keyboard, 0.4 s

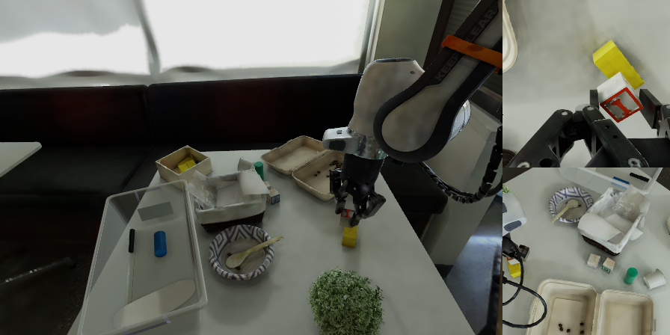R 194 471 454, -12 99 -10, 47 -3 -88, 41. Camera 544, -4 57 82, 100 7 0

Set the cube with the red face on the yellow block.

> d1 f10 x40
